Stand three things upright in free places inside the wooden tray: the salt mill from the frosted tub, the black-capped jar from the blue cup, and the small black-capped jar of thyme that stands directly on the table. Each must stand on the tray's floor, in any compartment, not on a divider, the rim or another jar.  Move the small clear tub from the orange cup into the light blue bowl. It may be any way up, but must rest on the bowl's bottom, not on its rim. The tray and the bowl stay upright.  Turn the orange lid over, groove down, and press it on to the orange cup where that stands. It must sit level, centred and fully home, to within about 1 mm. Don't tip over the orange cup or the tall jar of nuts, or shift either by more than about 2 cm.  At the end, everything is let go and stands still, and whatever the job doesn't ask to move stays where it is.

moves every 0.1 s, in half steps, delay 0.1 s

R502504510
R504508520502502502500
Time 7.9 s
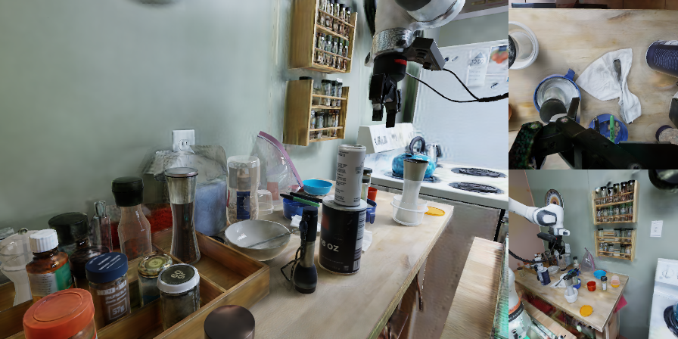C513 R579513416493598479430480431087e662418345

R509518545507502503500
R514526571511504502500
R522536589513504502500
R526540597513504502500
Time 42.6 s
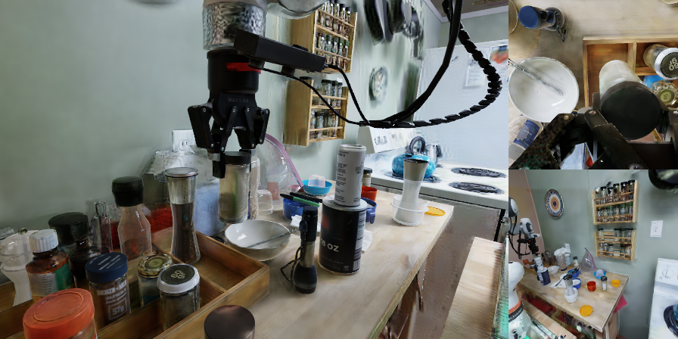C513 R491528351499600500431499428050e605424361

R496500491
R496500491
R496500493
R497500496
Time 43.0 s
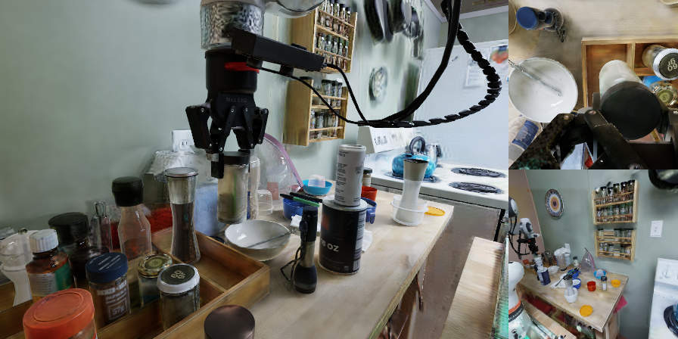C513 R490528350500600500431500428050e604425360

hold
hold
hold
hold
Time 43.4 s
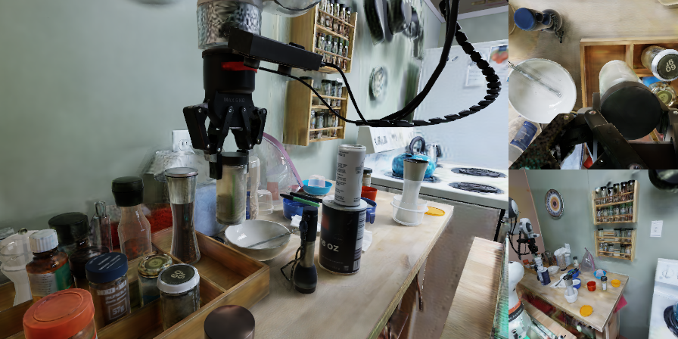C513 R490528350500600500430500428050e604425360

hold
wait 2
R500508498
R500516500
R494540499
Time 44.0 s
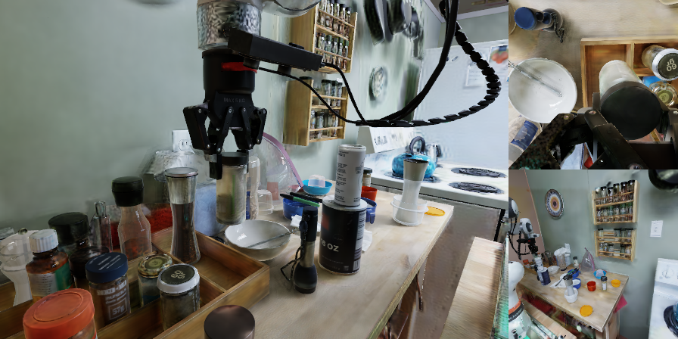C513 R490528350501600500430501428050e603426360

R488562500
R486584501
R485598499
R490590500
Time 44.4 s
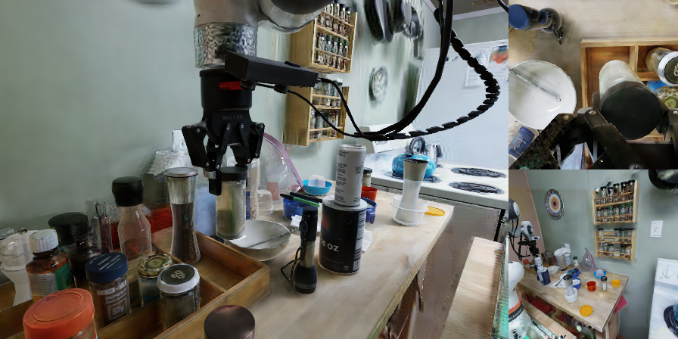C513 R489537350502600500431502428050e599428361

R496584499
R498574498
R500562500
R500550500
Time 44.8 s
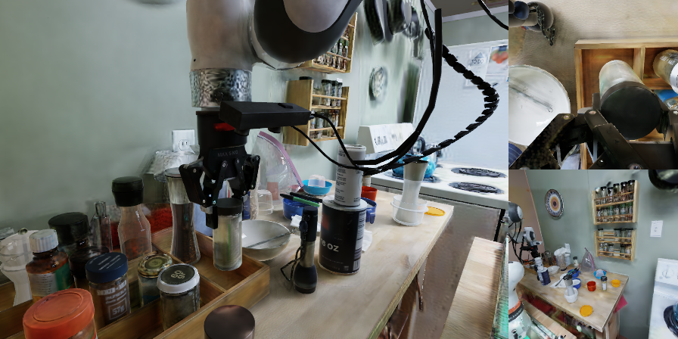C513 R488549350503600500431502428050e594432361

R502542500
R502534500
R504530499
R504526499
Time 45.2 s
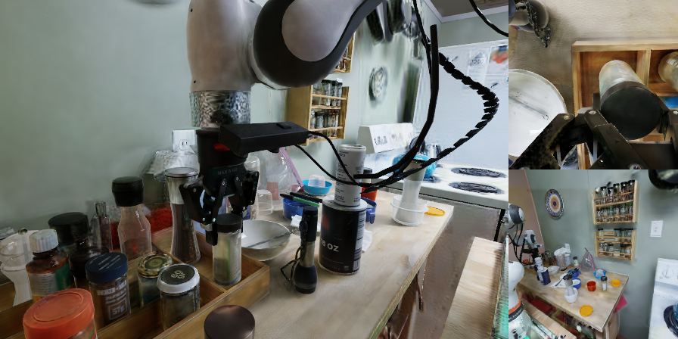C513 R488555350503600500431502428050e592433361

R504526501
R504518501
R508518500
R512516500
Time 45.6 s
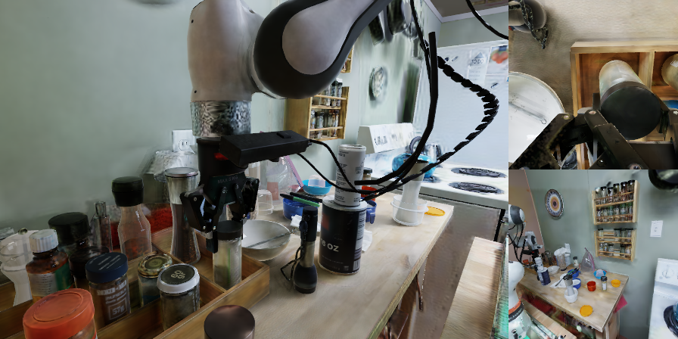C513 R488557350503600500431502428050e591434361

R512514500
R510512500
R508508500
R506504501
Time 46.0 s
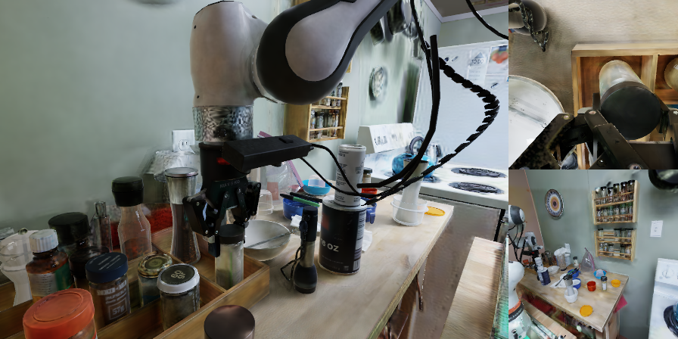C513 R489559350503600500431502428050e591434361

R504504501
R504504501
R506502501
R508498500
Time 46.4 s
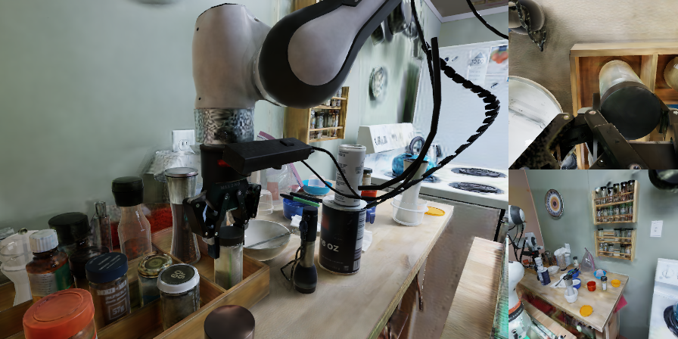C513 R489560350501600500431501428050e591434361

R506494501
R507492503
R504490501
R502494502
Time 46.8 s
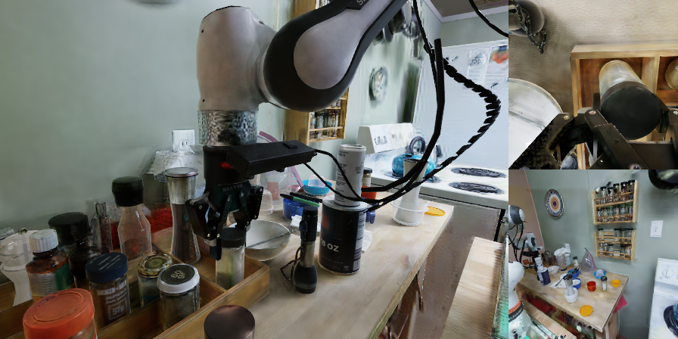C513 R490560350500600500431500428050e591434361

hold
hold
hold
hold
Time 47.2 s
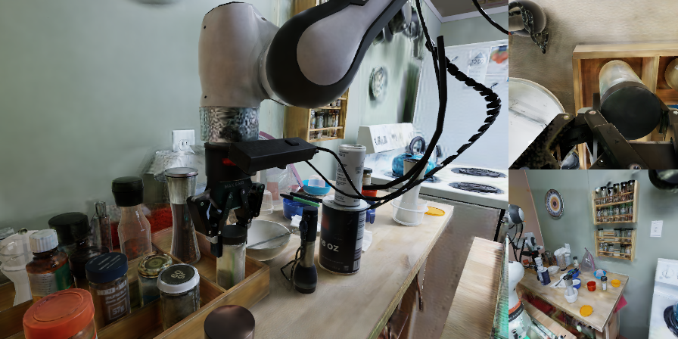C513 R490559350500600500430500428050e592433361

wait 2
R498508500
R498516500
R498518500
R496520499
R494518499
R492514500
R492512500500500500514
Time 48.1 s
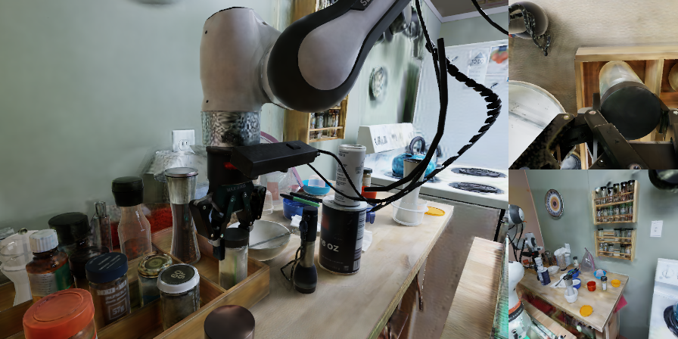C513 R491561350501600500430501428050e592433361

R492510500500500500514
R491510498500500500514
R491510498500500500507
R493508497
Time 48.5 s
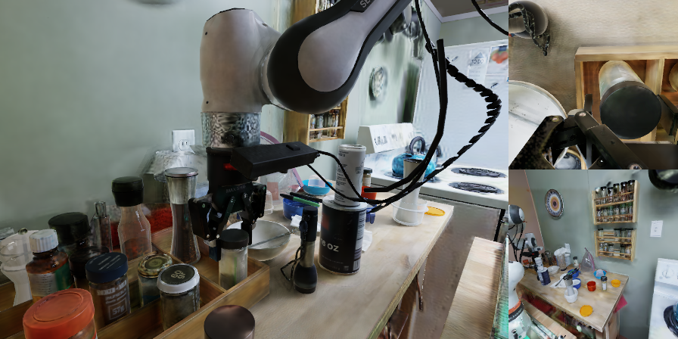C513 R491561350500600500430501428064e591434361

R493508497
R493504497
R494500499
R496498499
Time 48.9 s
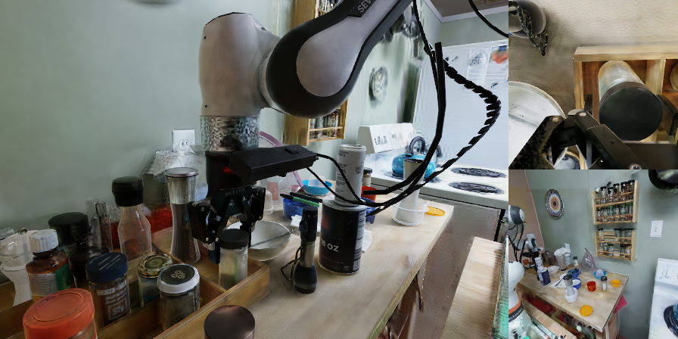C513 R490562350501600500430501428064e591434361

hold
hold
R504490499
R504480499
R504454499
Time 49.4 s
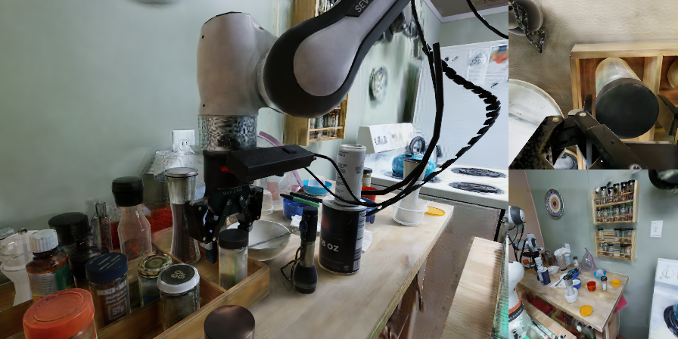C513 R489561350500600500430500428064e591434361

R508430498
R518402509
R529380514
R548380533
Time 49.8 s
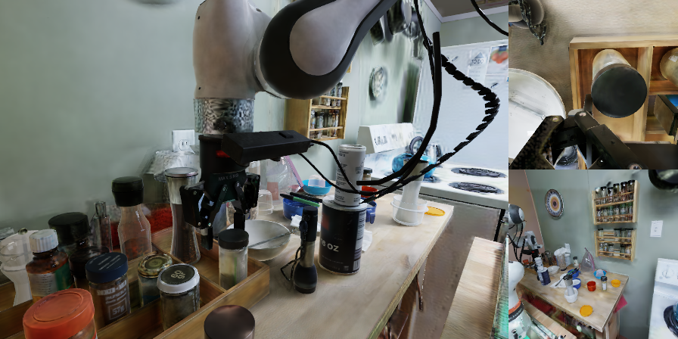C513 R488552351499600501430501428064e594432361

R563386550
R579416566
R590442572493498497500
R596462572493496497500
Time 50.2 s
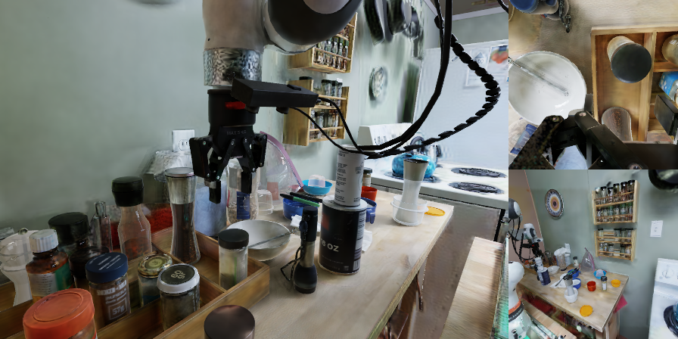C513 R492538360499600503429501429064e603426362

R600472570493496497524
R599476568495496497524
R597476566493496497521
R581480545494496499512
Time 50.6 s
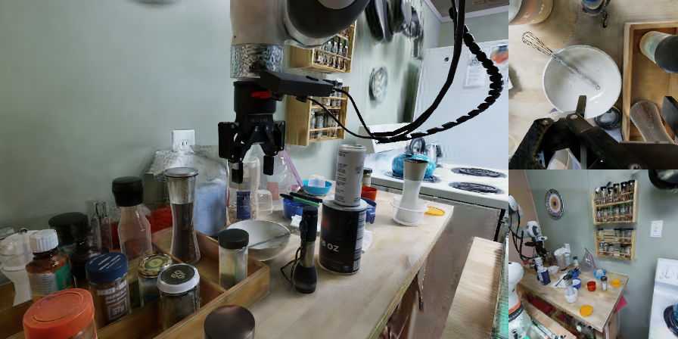C513 R502535372500600503429502429084e611422363

R581478545494496499500
R581478547494496499500
R585476556494496501500
R574480544494496501500
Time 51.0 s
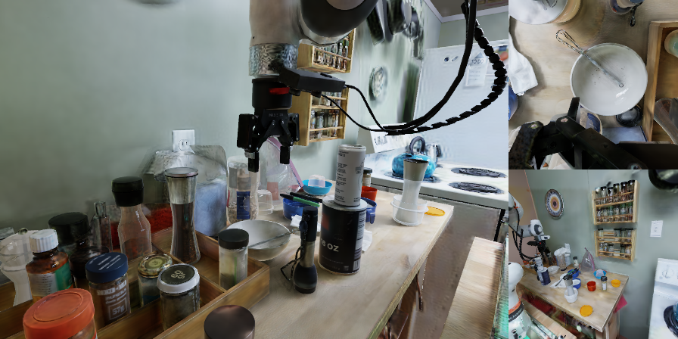C513 R509532381501600503429502429087e617419364

R577478546494496501500
R579478547494496501500
R583478555494496501500
R572482541492496500500
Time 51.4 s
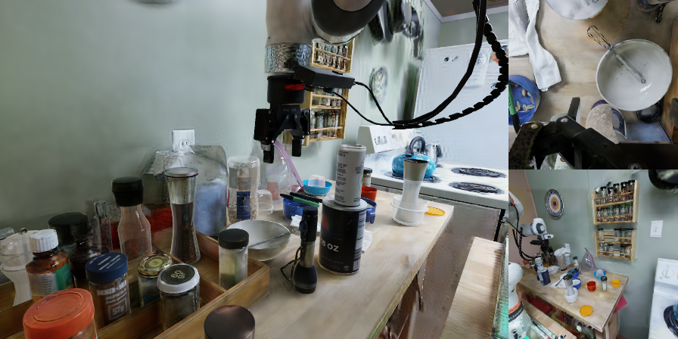C513 R516530390500600503429503429087e623417364

R574480542492496500500
R576480544492496500500
R582478553494496501500
R571482539494496501500
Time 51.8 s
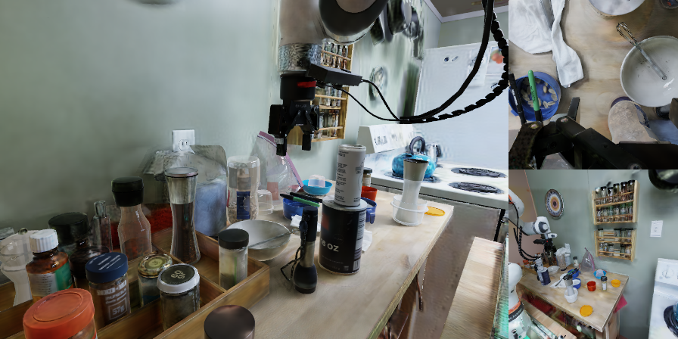C513 R524528399501600503429503429087e629416364

R573480540494496501500
R576480542494496499500
R582478551494496499500
R571482539494496501500
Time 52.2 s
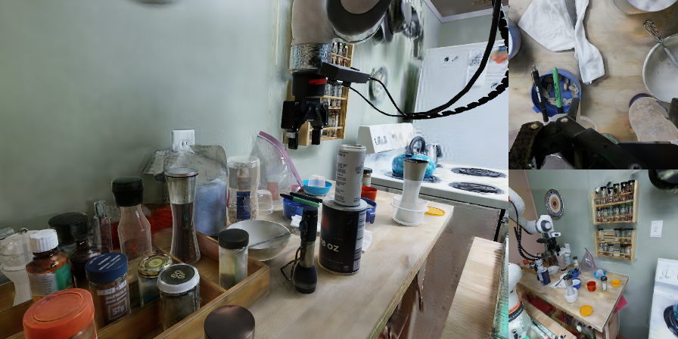C513 R531526408501600502429502430087e633415364

R572484541494496501500
R574486544494494501500
R580486551494494501500
R567490537496494501500
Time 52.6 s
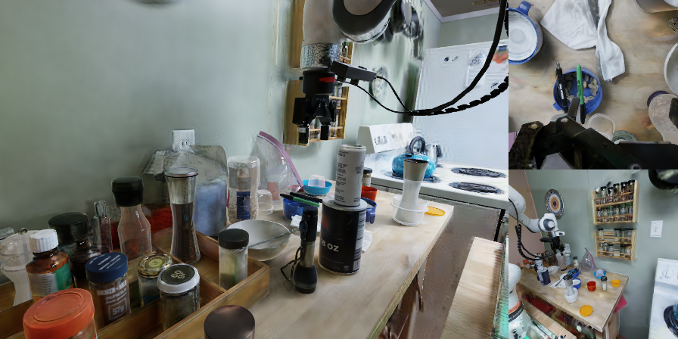C513 R538524418500600502429502430087e637415364

R569494539496494501500
R572500543496494501500
R578502554498494498500
R567502539498494500500
